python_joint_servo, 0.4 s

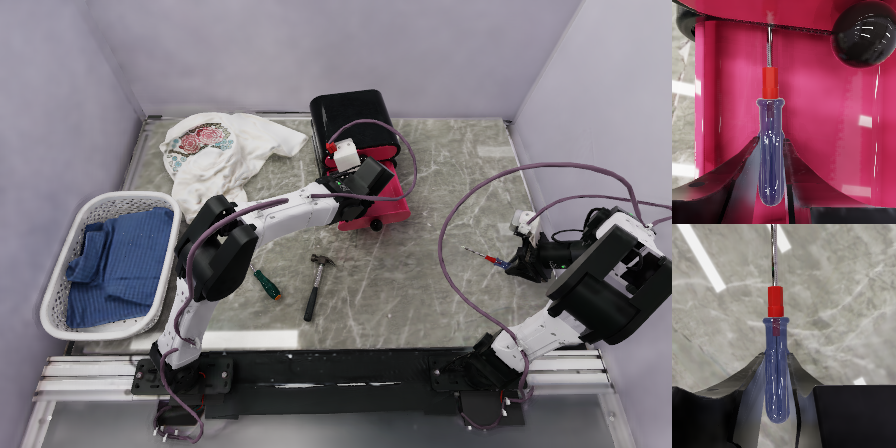R joints -47 95 59 -72 -40 -114, 218 -412 81, 32 61 -72, 88 -47 -1, 19. L joints -51 123 96 -26 -37 -55, 396 -54 102, 77 0 -64, 20 -95 23, 19. Camera -123 9 860, 50 -2 -86, -2 -100 2
right.servo_j([-0.821, 1.664, 1.034, -1.250, -0.698, -1.997])
right.gripper.move(0.019)
left.servo_j([-0.883, 2.150, 1.680, -0.452, -0.639, -0.967])
left.gripper.move(0.019)

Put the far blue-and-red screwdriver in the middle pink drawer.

right.servo_j([-0.821, 1.664, 1.035, -1.251, -0.698, -1.997])
right.gripper.move(0.000)
left.servo_j([-0.889, 2.151, 1.654, -0.411, -0.638, -0.946])
left.gripper.move(0.000)
